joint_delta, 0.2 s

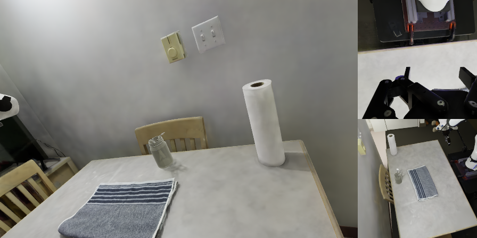R joints -7 -21 -23 -138 -1 98 -23, 296 -155 314, -27 27 -93, 13 96 24, 88. Camera 313 -486 439, 82 46 -33, 35 -87 -35

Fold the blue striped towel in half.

R515545501525520518501500
